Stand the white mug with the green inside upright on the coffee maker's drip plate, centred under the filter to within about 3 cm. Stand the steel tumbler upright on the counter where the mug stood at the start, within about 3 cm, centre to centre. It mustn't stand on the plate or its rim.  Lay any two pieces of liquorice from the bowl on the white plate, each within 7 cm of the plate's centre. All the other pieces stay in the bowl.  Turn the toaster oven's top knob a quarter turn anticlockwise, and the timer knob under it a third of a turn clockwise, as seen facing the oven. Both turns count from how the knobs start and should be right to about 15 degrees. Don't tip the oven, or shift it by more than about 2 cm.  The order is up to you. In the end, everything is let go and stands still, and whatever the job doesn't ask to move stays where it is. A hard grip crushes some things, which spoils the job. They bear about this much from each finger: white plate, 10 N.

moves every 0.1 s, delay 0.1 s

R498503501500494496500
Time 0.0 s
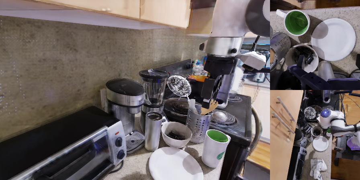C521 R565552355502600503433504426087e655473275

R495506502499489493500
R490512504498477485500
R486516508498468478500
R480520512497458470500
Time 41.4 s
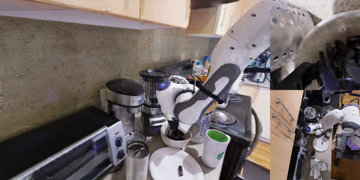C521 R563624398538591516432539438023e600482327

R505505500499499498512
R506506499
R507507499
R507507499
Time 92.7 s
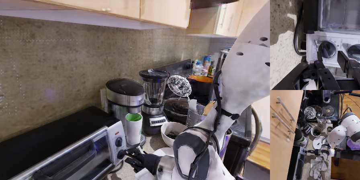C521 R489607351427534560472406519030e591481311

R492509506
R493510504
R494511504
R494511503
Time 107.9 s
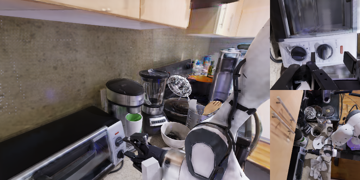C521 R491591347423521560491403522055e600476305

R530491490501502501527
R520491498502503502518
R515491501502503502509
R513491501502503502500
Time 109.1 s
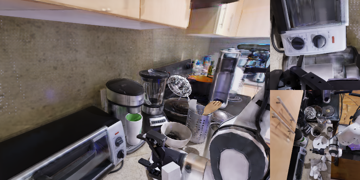C521 R500588342423519561493402521087e608472299

R498502501
R497502500
R497502500
R497502500
R497502500
R497502500
R497502500
R497503500
R498503500
R498503500
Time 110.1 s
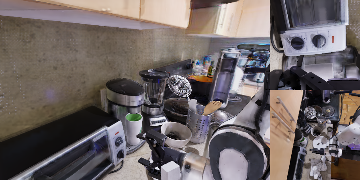C521 R500588343424519562493402521087e608472300

R499502500
hold
hold
hold
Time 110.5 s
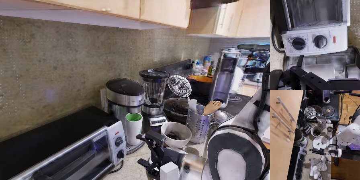C521 R500589343424519562493403521087e607472300

hold
hold
hold
hold
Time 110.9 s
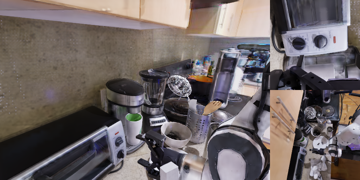C521 R500589343424519562493403521087e607472300

hold
hold
hold
hold
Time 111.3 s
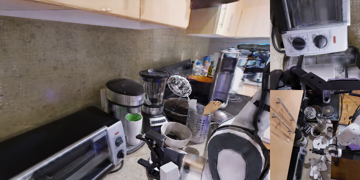C521 R500589343424519562493403521087e607472300

hold
hold
hold
hold
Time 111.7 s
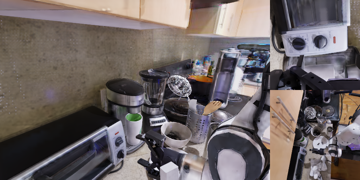C521 R500589343423519561492403521087e607472300

done
